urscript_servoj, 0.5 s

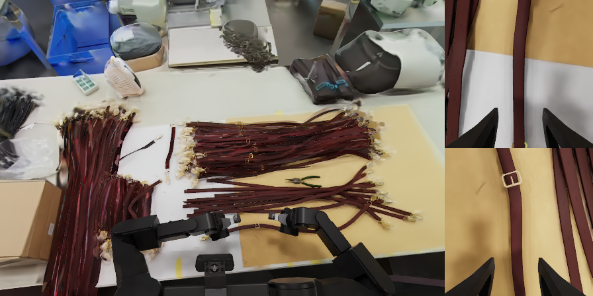R joints -9 56 24 -107 -53 50 69, 290 -267 71, 7 33 -94, 98 -21 1, 43. L joints 43 -24 -80 113 47 4 -74, 281 -25 70, 6 -36 -93, -98 -20 1, 43. Camera 20 -29 1245, 49 0 -87, -3 -100 -2
servoj([-0.1627, 0.9747, 0.4177, -1.8693, -0.9299, 0.8761, 1.2011]) # right
rq_move(145) # right
servoj([0.7583, -0.4192, -1.3937, 1.9740, 0.8240, 0.0679, -1.2993]) # left
rq_move(145) # left

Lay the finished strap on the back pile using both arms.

servoj([-0.1571, 0.9334, 0.4322, -1.8213, -0.8531, 0.9003, 1.1601]) # right
rq_move(143) # right
servoj([0.7480, -0.3858, -1.4139, 1.9067, 0.7986, 0.0562, -1.2574]) # left
rq_move(142) # left
